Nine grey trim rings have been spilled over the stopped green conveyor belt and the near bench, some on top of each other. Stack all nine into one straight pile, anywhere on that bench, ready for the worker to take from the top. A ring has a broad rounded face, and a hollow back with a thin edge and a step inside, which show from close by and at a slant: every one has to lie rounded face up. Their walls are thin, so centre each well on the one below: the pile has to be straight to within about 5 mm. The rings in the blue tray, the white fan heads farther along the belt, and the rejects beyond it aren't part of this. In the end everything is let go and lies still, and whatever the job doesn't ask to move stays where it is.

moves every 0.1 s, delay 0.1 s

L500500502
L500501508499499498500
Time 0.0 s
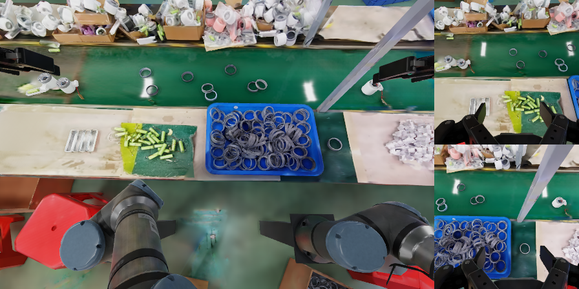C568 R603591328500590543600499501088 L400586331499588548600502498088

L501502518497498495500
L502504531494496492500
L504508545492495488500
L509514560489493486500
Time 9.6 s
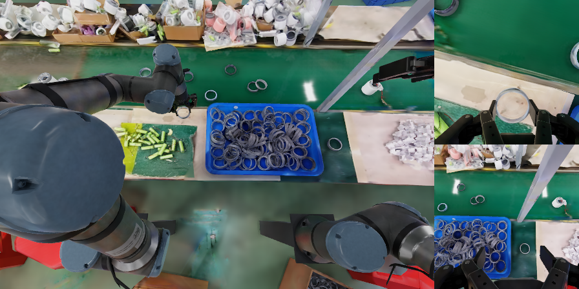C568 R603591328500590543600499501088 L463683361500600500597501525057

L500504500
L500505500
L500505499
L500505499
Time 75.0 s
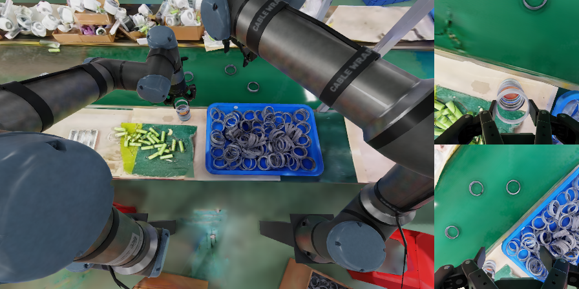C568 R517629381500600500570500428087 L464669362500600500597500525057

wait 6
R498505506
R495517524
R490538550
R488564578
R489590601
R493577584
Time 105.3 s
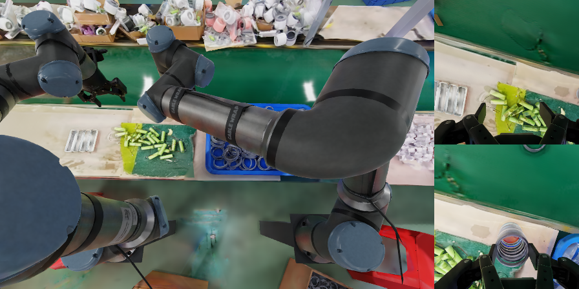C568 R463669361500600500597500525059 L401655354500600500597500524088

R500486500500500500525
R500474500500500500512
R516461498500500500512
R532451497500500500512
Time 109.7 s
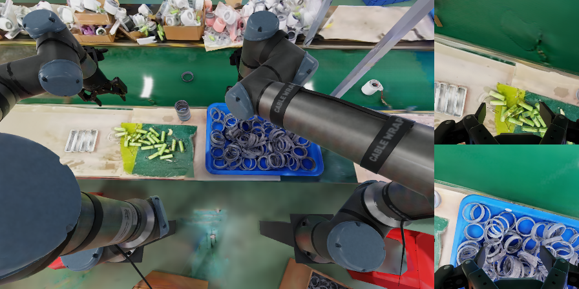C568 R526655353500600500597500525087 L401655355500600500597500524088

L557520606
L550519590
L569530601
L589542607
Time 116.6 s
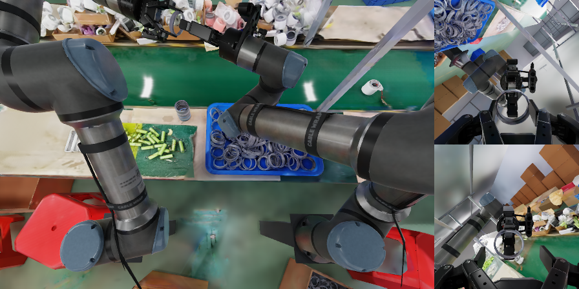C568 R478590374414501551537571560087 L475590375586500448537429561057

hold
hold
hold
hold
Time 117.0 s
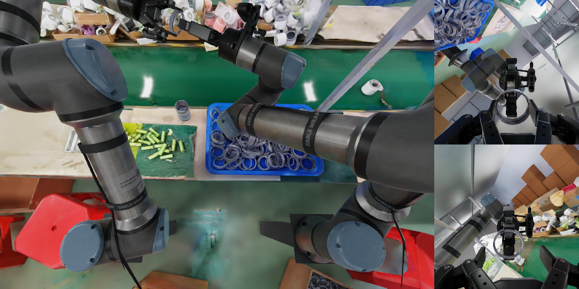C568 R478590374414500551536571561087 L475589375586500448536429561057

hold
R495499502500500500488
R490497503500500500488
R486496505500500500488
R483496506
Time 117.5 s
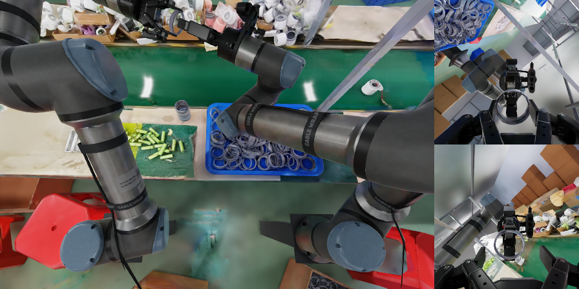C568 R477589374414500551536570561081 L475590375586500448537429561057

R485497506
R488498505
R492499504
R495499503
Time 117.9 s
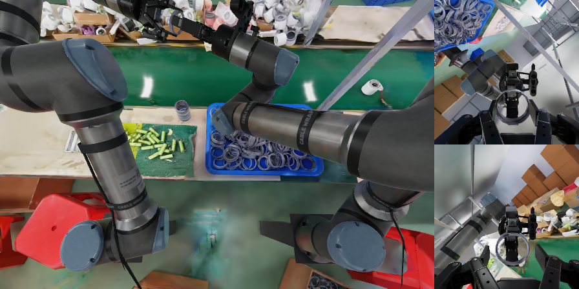C568 R473589375414500551536570561075 L475590375586500448537429561057

R497500502
hold
R499500500500500500460
R500500500500500500460
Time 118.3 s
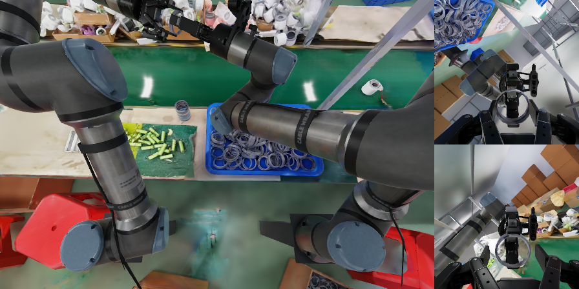C568 R472588376414500551536570561075 L475589375586500448537429561057

R500500500500500500460
hold
R501500500500500500460
R501500499500500500460
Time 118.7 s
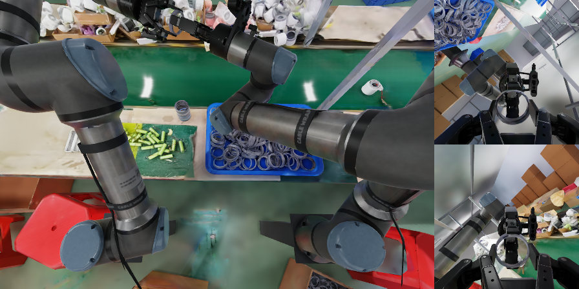C568 R472588376414500551536570561057 L475589375586500448537429561057

R501500499500500500460 L500500501500500500519
R501500499500500500460 L500500501500500500519
L500500501500500500519
L500500501500500500519
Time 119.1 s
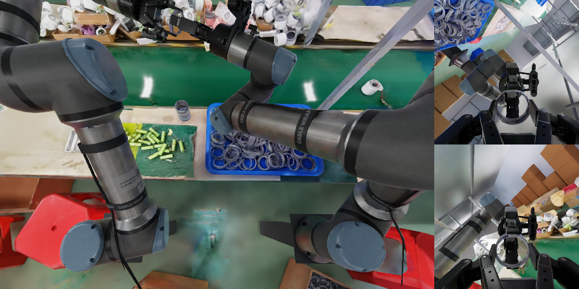C568 R472588376414500551536570561057 L475589375586500448537429561060

R505500497 L495501504500499500513
R509499495 L491501506
R512503492496500493490 L486504504504500507512
R515506490491500486490 L483507501508500514512
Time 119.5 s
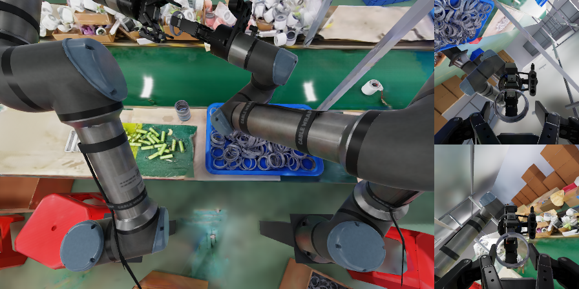C568 R473589375414500551537570561057 L474589376586500449537429561076

R516510489487500479490 L481509498512500521512
R516513488485500475490 L480509495515500525512
R517515488484500473490 L479510494516500527500
R517516488483500472490 L479510494517500529500
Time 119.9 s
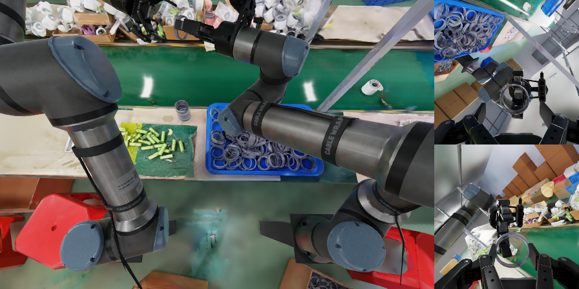C568 R476591373415517550547570555057 L470591376584517449547430554088

R517516487483500471490 L478511494517500529500
R517515486483500471490 L478511494517499530500
R517514486483500470490 L478511494517499530500
R518514486483500470490 L478510494517499530500
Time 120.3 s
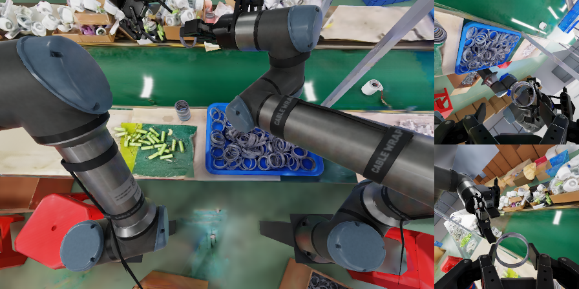C568 R480595370423544546563564545057 L465594374577543453563436545088

R518514486483500470490 L478510494518499530500
R518514485483500470490 L478510494518500529500
R518513485483500471490 L478510494518500529500
R517512485483500472490 L479510494517500529500
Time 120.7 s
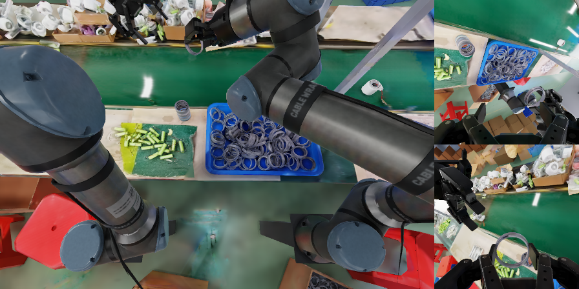C568 R484599367437568538577552536057 L460597373563567462577448536088

R514509488487500478490 L483507495513500523500
R513508489488500479490 L484507496512499521500
R512509490489500480490 L485506496512499520500
R511509492490500481490 L486506496511500518500
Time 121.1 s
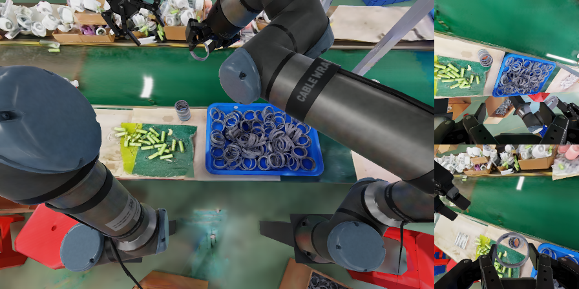C568 R487601364452583528587540530057 L455599372548583471587461531088

R511509492490500482490 L486506496511500518500
R510508492490500482490 L487505496510500517500
R510508493490500483490 L488505496510500516500
R509507493491500485490 L489504497509500515500
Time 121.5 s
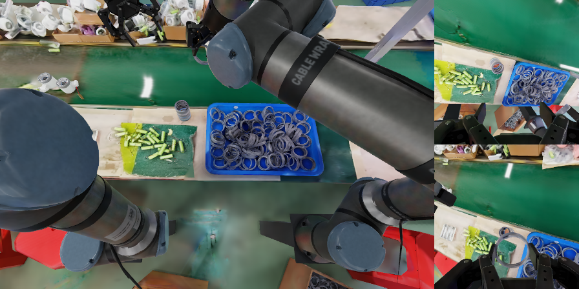C568 R490603362465591521592529527057 L452600371535591479592471527088

R508506494492500486490 L490504497508500514500
R507506494493500488490 L491504497508500513500
R506505495493500489490 L491503497507500512500
R506505495494500489490 L492503497506500511500
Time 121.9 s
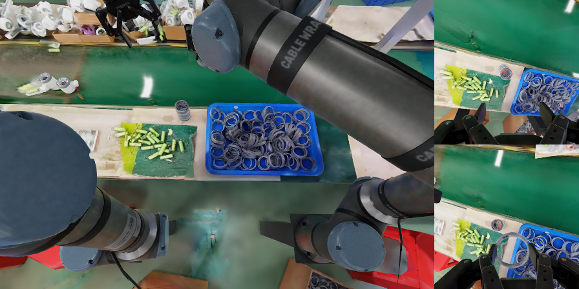C568 R492605360476596514595520526057 L449602370524596486595480526088

R505504496494500490490 L493503498506500510500
R505504496495500491490 L493502498505500509500
R504503497496500493490 L495502498504500507500
R504503498496500493490 L495502498504500506500
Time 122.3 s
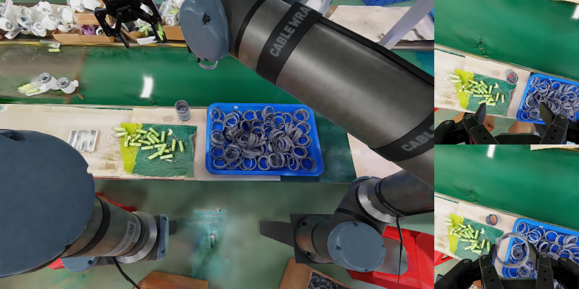C568 R493606359484598509596513525057 L448602370516598490596487525088

R503503498497500494490 L496502498504500506500
R503503498497500494490 L496502498504500506500
R503503498497500494490 L496501498503500506500
R503503498497500494490 L496501498503499506500
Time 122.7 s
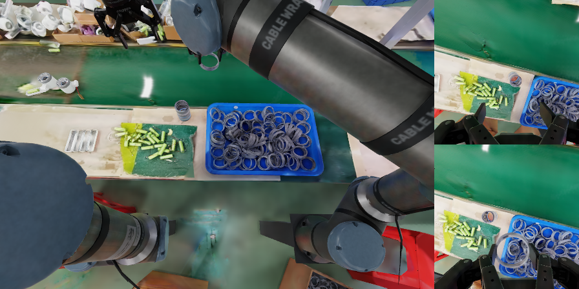C568 R494606358489599506596509525057 L446603370511599493597491524088

R503503498497500494490 L496501498503499505500
R503503498497500494490 L496501498503500505500
R503503498497500495490 L495502498503500505500
R503503498497500495490 L495502498503500505500
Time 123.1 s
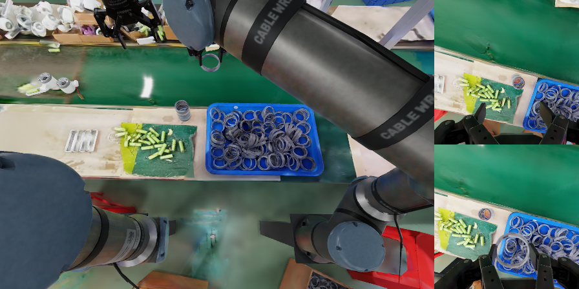C568 R495607358494600503597505525057 L446603370506600496597495525088

R503502498497500495490 L495502498504500506500
R503502498497500495490 L496501498504500506500
R502502498498500496490 L497501499503500504500
R501501499498500497490 L498500499502500503500
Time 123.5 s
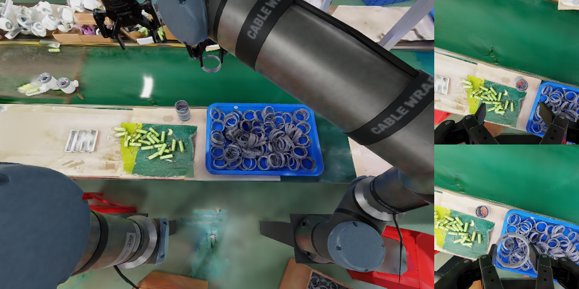C568 R496607357498600501597502525057 L444604369502600499597498524088

hold
hold
hold
hold
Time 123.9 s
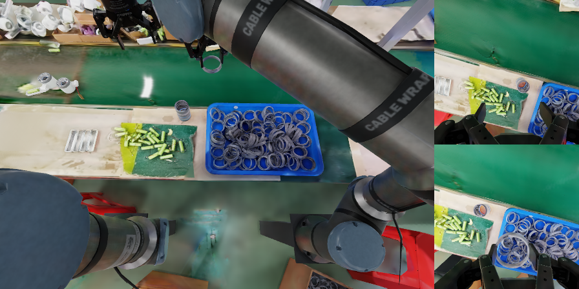C568 R496608357500600500597500525057 L444604369500600500597500524088

L495506500
L480522502
L458545502
L434571499
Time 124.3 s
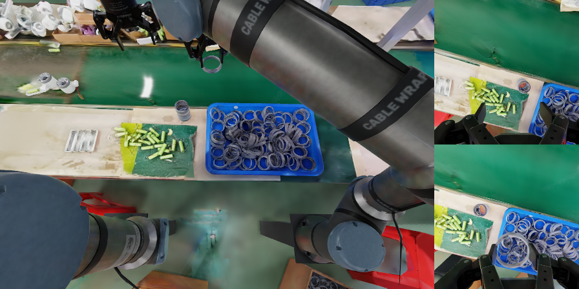C568 R496608357500600499597500525057 L443605369500600500597500524088

L415594490
L429579489
L423588479
L423592468
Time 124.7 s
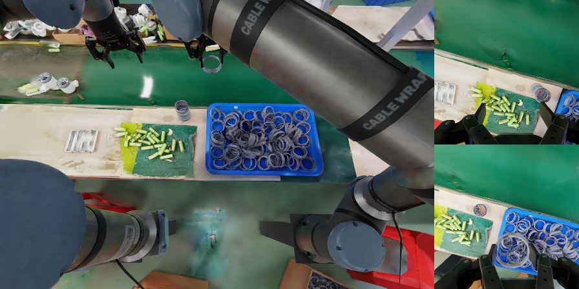C568 R496608357500600499597500525057 L428621369500600500597500524088

L423595459
L441574465
L450566464
L465549471
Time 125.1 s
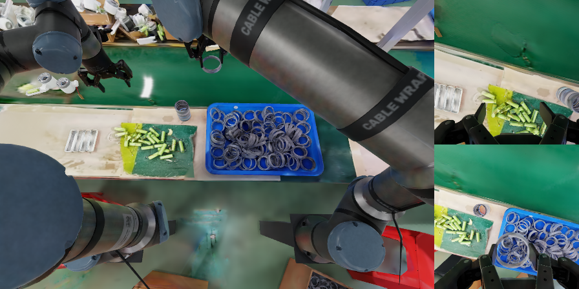C568 R496608357500600499597500525057 L408645361500600500597500524088

L476533479
L485520486
L492511493
L496505496
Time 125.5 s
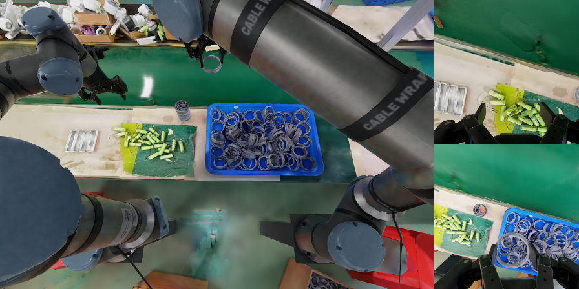C568 R496608357500600499597500525057 L402654355500600500597500524088

L498503499
hold
hold
hold
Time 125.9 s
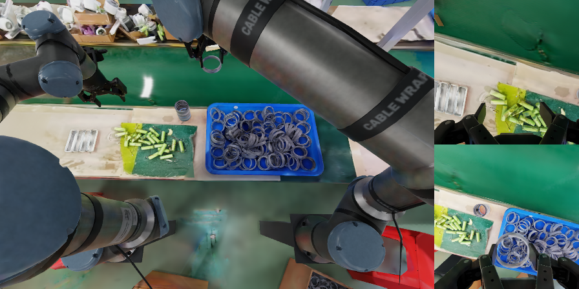C568 R496608357500600500597500525057 L401655355500600500597500524088

R491511503
R469540509
R441581515
R417623517
R428608513
R424626508
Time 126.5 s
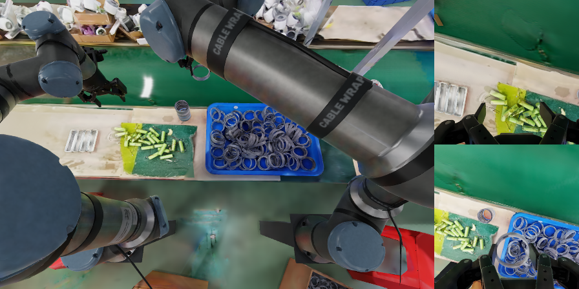C568 R484623360500600500597500525057 L401655355500600500597500524088

R446593503
R447599499
R457585497
R469565497
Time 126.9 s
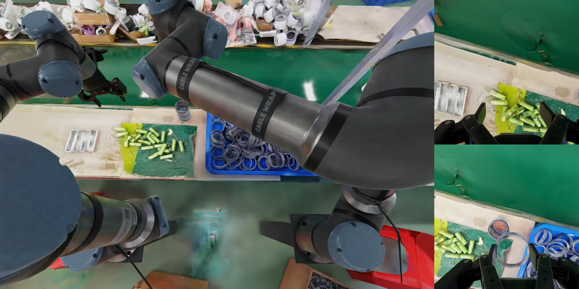C568 R469648362500600500597500525057 L401655355500600500597500524088

R480543498
R489525499
R495513499
R498508499
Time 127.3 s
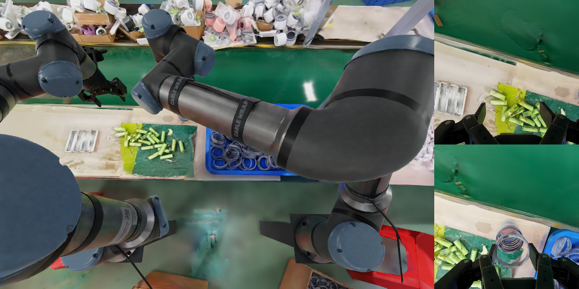C568 R463660361500600500597500525057 L401655355500600500597500524088

R499505499
R500503500
hold
hold
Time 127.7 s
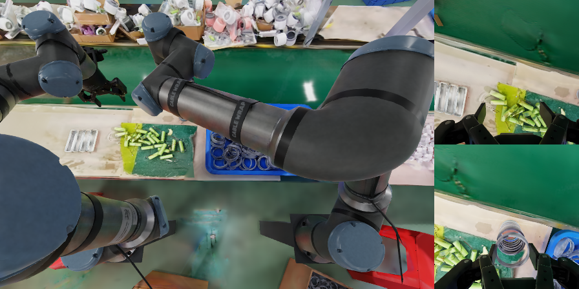C568 R463661361500600500597500525057 L401655355500600500597500524088

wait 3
R500504500
R500509501
R500514501
R500518501
R500515501
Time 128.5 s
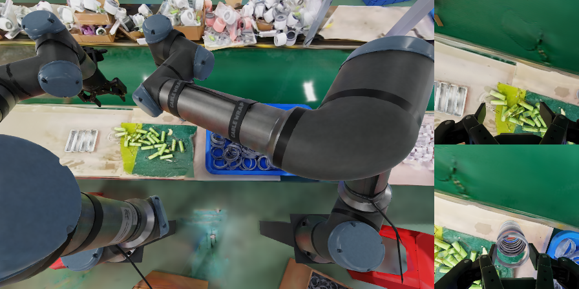C568 R463663361500600499597500525057 L401655355500600500597500524088

R500512501
R500508500
R500506500
R500504500
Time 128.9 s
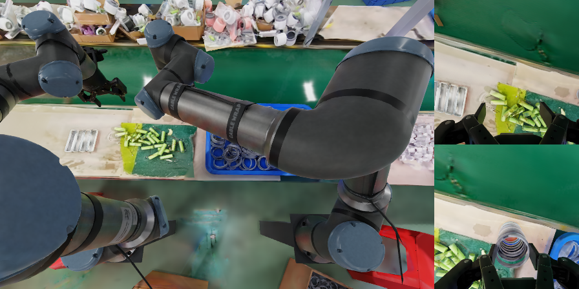C568 R463666361500600499597500525057 L401655355500600500597500524088

R500502500
R500501500500500500519
R500501500500500500519
R500500500500500500519
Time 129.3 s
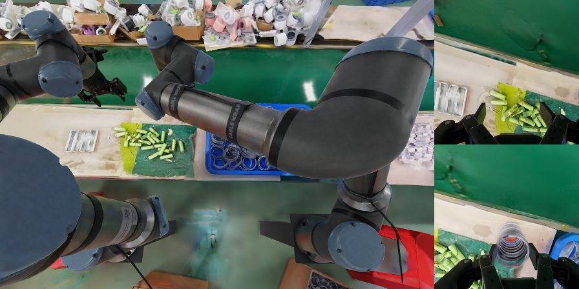C568 R463667361500600499597500525057 L401655355500600500597500524088

R500500500500500500519
R500486500500500500525
R500472500500500500512
R500459500500500500512
